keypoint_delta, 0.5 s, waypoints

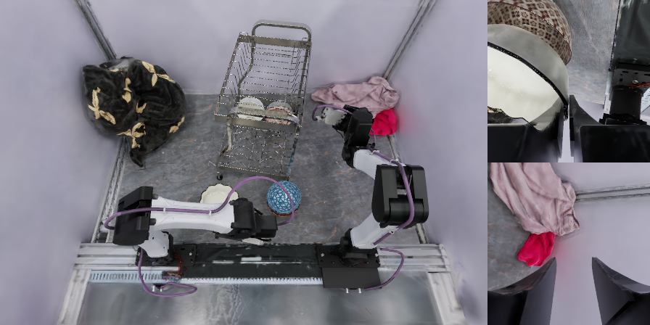R 407 774 636, 22 26 94, 27 -94 20, 40. L -107 838 251, -24 92 31, -20 26 -94, 5. Camera 955, -2 87 49, 100 3 0

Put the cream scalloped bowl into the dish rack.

R500500500499504499501496501 L499488496597495536579492525
